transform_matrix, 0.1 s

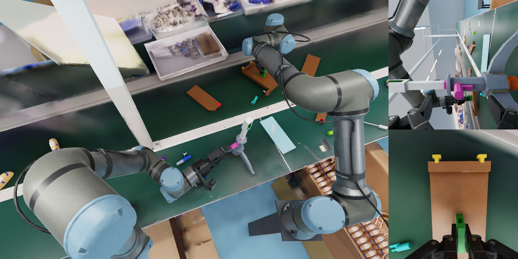R 789 -345 55, -7 -6 -100, 64 -77 0, 14. L 267 -92 149, 57 -82 0, 1 1 -100, 88. Camera -80 39 1008, 46 1 -89, -1 -100 -2
right matrix: 0.764 0.641 -0.070 0.789 0.639 -0.767 -0.060 -0.345 -0.092 0.001 -0.996 0.055; gripper: 0.014
left matrix: -0.824 0.010 0.567 0.267 -0.566 0.010 -0.824 -0.092 -0.014 -1.000 -0.003 0.149; gripper: 0.088

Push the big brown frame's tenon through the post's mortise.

right matrix: 0.764 0.642 -0.067 0.790 0.639 -0.767 -0.059 -0.344 -0.089 0.002 -0.996 0.070; gripper: 0.000
left matrix: -0.824 0.010 0.566 0.267 -0.566 0.010 -0.824 -0.092 -0.014 -1.000 -0.002 0.149; gripper: 0.087
